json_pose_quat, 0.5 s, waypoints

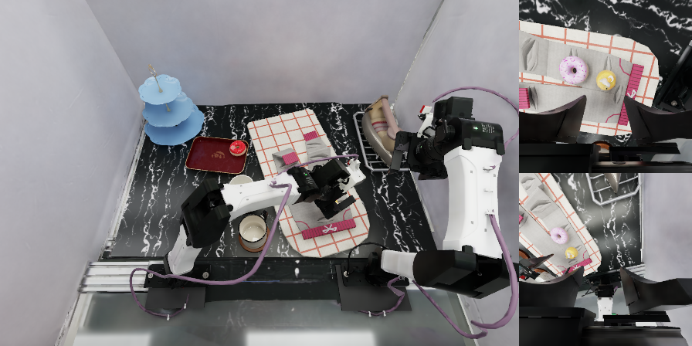R 232 -362 250, 39 -11 -91, -25 -97 1, 76. L 215 -171 105, 27 -57 -77, -91 -42 -1, 78. Camera -124 33 850, 51 2 -86, 0 -100 -3
{"right": {"position": [0.232, -0.362, 0.250], "rotation": [0.029, 0.970, -0.121, 0.207], "gripper": 0.076}, "left": {"position": [0.215, -0.171, 0.105], "rotation": [0.176, 0.792, -0.509, 0.286], "gripper": 0.078}}

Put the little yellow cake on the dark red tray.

{"right": {"position": [0.232, -0.361, 0.250], "rotation": [0.026, 0.971, -0.117, 0.208]}, "left": {"position": [0.212, -0.172, 0.104], "rotation": [0.178, 0.790, -0.515, 0.281]}}
